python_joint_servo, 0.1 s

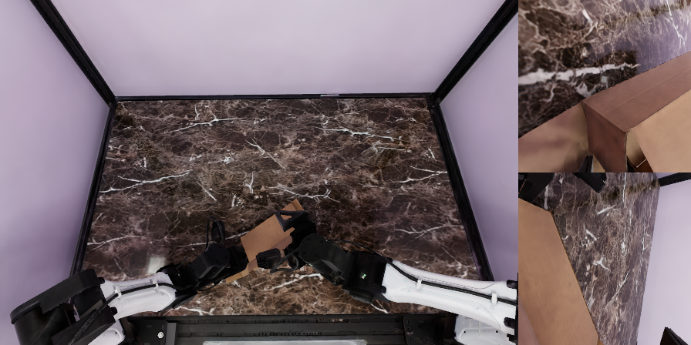R joints 71 96 58 3 21 -61, 236 5 157, 63 56 -54, 57 15 81, 86. L joints -57 93 25 26 -1 -77, 197 98 29, 41 -62 -67, 17 -67 72, 15. Camera 40 58 908, 42 0 -91, -1 -100 -1
right.servo_j([1.245, 1.667, 1.004, 0.045, 0.371, -1.058])
right.gripper.move(0.086)
left.servo_j([-0.993, 1.625, 0.430, 0.463, -0.010, -1.341])
left.gripper.move(0.015)

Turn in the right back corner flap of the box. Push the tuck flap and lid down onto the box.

right.servo_j([1.241, 1.670, 1.008, 0.024, 0.364, -1.042])
left.servo_j([-0.996, 1.622, 0.428, 0.479, -0.013, -1.344])
